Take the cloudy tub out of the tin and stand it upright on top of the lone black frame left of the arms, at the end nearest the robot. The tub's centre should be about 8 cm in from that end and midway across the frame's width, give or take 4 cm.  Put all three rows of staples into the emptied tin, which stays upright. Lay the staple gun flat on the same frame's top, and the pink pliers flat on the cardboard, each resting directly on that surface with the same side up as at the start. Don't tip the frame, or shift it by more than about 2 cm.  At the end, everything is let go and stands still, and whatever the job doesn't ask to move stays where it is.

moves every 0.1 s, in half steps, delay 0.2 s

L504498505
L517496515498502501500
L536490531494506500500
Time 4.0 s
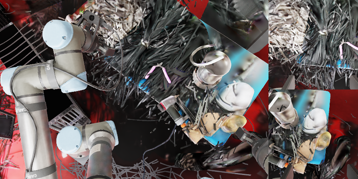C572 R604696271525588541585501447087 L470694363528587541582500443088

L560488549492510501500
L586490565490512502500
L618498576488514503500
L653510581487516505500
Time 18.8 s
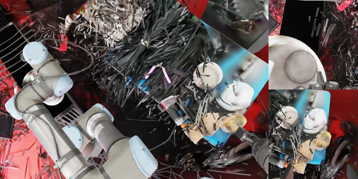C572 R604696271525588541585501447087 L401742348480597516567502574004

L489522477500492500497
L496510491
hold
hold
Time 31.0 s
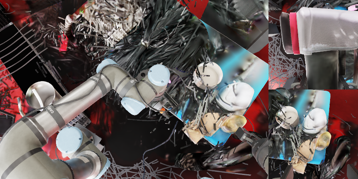C572 R604696271525588541585501447087 L519752321499600500578500563048

L439460515
L475480508
hold
hold
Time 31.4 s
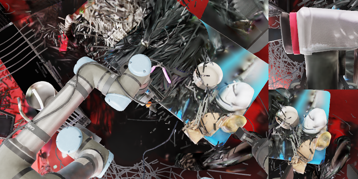C572 R604696271525588541585501447087 L504743325499600500576501566048

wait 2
L498500507
L491504525499498498490
L478512552
L463520579500496500490
L444530602501496502490
L423536621501494502490
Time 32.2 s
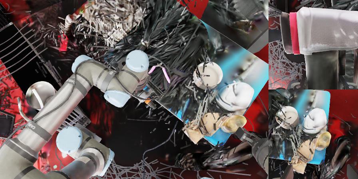C572 R604696271525588541585501447087 L503744331501600500575500566048

L400542632500494500490
L376546637500492500490
L350550637500492500490
L324556632498492501490
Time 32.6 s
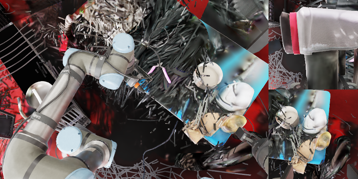C572 R604696271525588541585501447087 L488750353500600501573499569048

L301560618498492501490
L281562600498492501490
L267562575500492500490
L257564549500492500490
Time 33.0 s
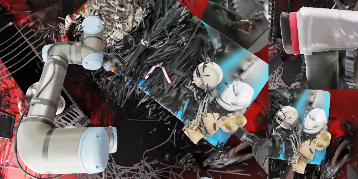C572 R604696271525588541585501447087 L456759376500600501569500572048

L256564519500490500490
L261564494498490501490
L274562472498492501490
L290558452497494499490
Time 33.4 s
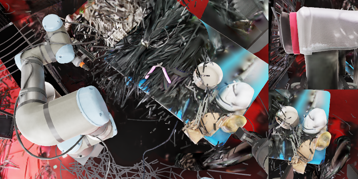C572 R604696271525588541585501447087 L413770385500600501565499576048

L312554437499494498490
L335548430499494498490
L363542432500494500490
L391536438
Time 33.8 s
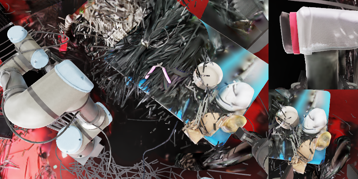C572 R604696271525588541585501447087 L375780377500600501562500579048

L424528449
L454518466497498499490
L483508483
L496504495
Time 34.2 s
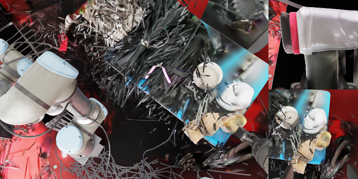C572 R604696271525588541585501447087 L356786367500600501560500580048

hold
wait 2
L499514498
L499526498
L501534497
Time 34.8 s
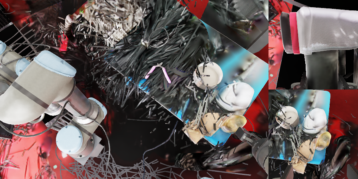C572 R604696271525588541585501447087 L355787365500600500560500580048

L501530497
L501522497
L500518500
L502512499
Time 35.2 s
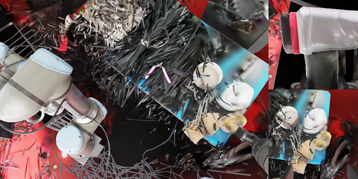C572 R604696271525588541585501447087 L355791365500600500560500580048

L502510499
L502506499500500500515
L502504499500500500515
L502502499500500500515
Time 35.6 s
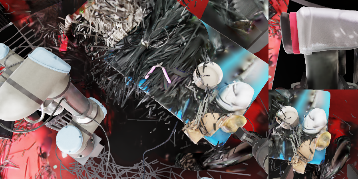C572 R604696271525588541585501447087 L355793365500600500559500580048

L502502499500500500510
hold
hold
hold
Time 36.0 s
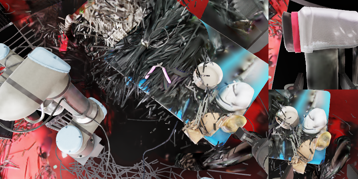C572 R604696271525588541585501447087 L355794365500600500559500580063

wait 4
L505486496
L507472495
L507442495
L499424498
L498408501500500500506
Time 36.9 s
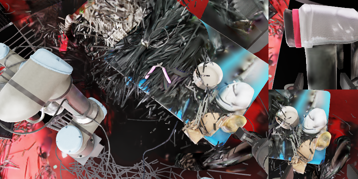C572 R604696271525588541585501447087 L356791365500600500559500580063

L496410501500500500506
L498410501500500500513
L498410501501500502507
L498440501501500502506
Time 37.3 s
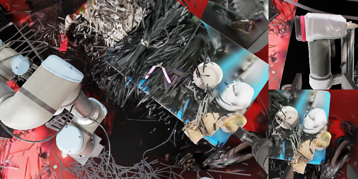C572 R604696271525588541585501447087 L356776365501600499560500580068

L498472501
hold
hold
R500518515499502503500
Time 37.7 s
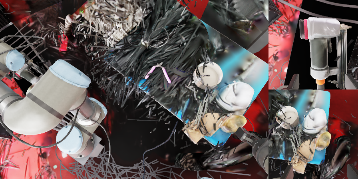C572 R604696271525588541585501447087 L356767365500600500560500580076

R495566552494506511500
R487638598485514521500
R472708625475520529500
R457762625468526532500
R441788596464530534500
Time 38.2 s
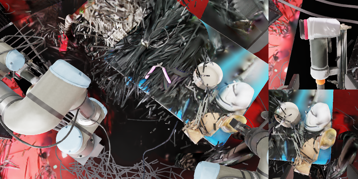C572 R603711283520592535582505443087 L356766365500600500560500580076

R457690549476522520500
R453680523477522518500
R450678505475520514500
R441710493470524516500
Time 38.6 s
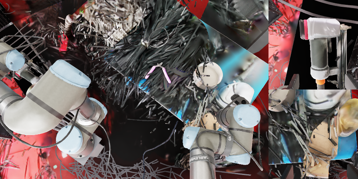C572 R594754298507599515570506429087 L356766365500600500560500580076

R460632486480516510500
R481558490491508504500
R495516498
hold
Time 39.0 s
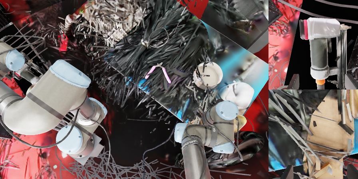C572 R586783297500600501561500421087 L356766365500600500560500580076

hold
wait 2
R497512497500498500460
R494524496500494500460
R494528496500492500460
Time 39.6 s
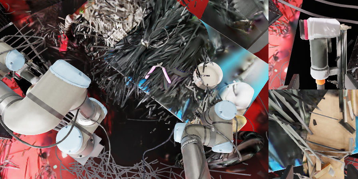C572 R586784297500600500561500421086 L356766365500600500560500580076

R497528499500494500461
R499528498500498500476
R499534498500500500486
R499530498
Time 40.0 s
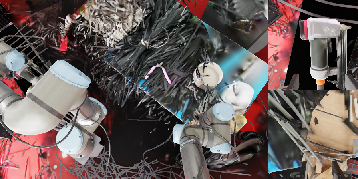C572 R585789296500600500564500423037 L356766365500600500560500580076

R500530500
R500530500
R500526500
R499518498
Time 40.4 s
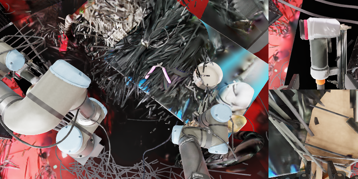C572 R585794296500600500564500423030 L356766365500600500560500580076

R500512500
R500508500498500501470
R500504500498500501470
R500500500500500500472
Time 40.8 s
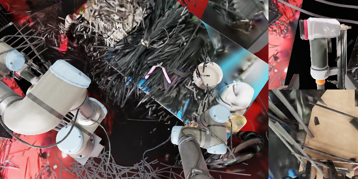C572 R585797296500600500564500423029 L356766365500600500560500580076

R500498500500500500488
R500498500500500500489
R500498500500500500489
R499498503502500499489
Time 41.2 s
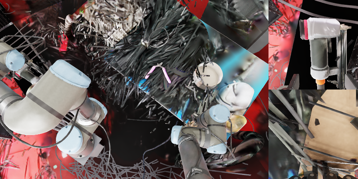C572 R585798296500600499564500423011 L356766365500600500560500580076

hold
hold
hold
hold
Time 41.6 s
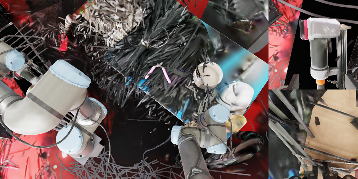C572 R585797297500600500564500423011 L356766365500600500560500580076

R499488498
R499474498
R502446510500510500490
R505428524501522502490
R509422544501530502490
R511432556500530500490
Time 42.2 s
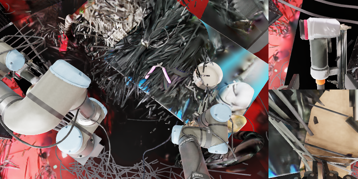C572 R585792297500600500561499421011 L356766365500600500560500580076

R514442568500528500490
R515448571500528500490
R510470546500518500490
R504486520500508500490
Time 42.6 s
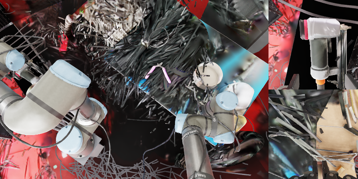C572 R587779307500600500545500411011 L356766365500600500560500580076

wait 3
R503498514500504500490
R509494550500510500490
R518490598500520500490
R526492640500530500490
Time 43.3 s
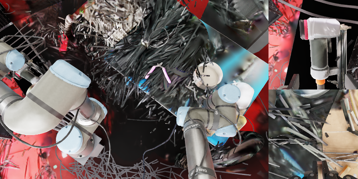C572 R588776312500600500539500408010 L356766365500600500560500580076

R533498665500536500490
R535506675500538500490
R537516668500538500490
R533522648500536500490
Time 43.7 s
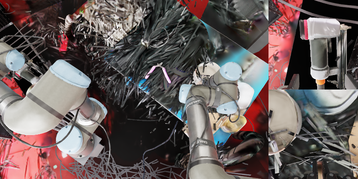C572 R593775337500600500522500402010 L356766365500600500560500580076

R527524616500528500490
R517518575500518500490
R509512533500508500490
R503504507
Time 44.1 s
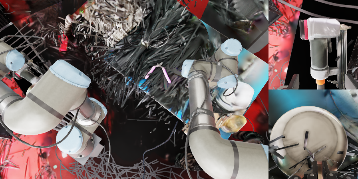C572 R598778363500600500502500400011 L356766365500600500560500580076

hold
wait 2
R502512499
R503524497
R504530494
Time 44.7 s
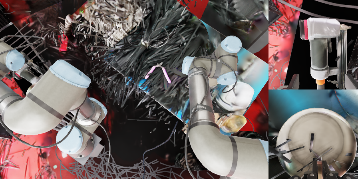C572 R599779365500600500499500400011 L356766365500600500560500580076

R502532495
R501532497
R502536499
R502536499
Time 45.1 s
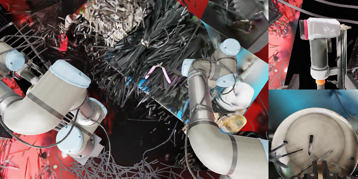C572 R599784364500600500499500400011 L356766365500600500560500580076

R502526499
R500526500
R500528500
R500536500
